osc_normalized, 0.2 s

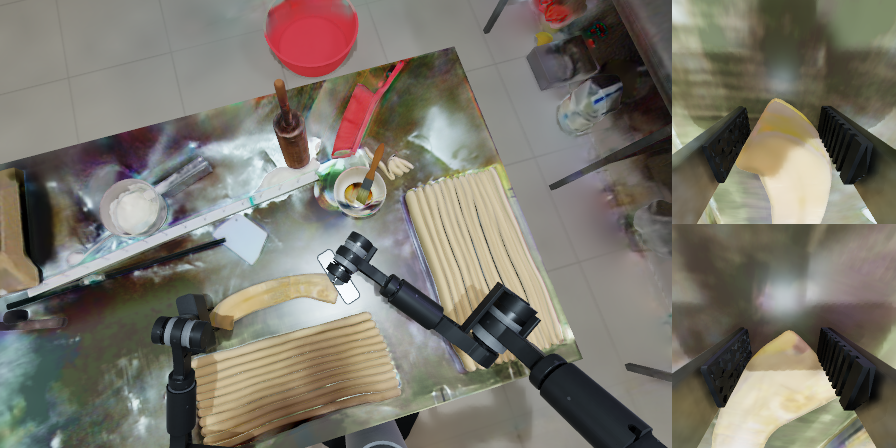R 517 -32 14, -1 0 -100, -96 -28 1, 50. L 507 348 14, 0 -1 -100, 100 5 0, 54. Camera 478 -13 1051, 19 -5 -98, -28 -96 0

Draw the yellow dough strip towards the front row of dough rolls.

[-0.042, -0.011, -0.002, -0.001, -0.009, -0.022, -0.22, -0.039, 0.009, 0.003, 0.001, -0.013, -0.012, -0.33]
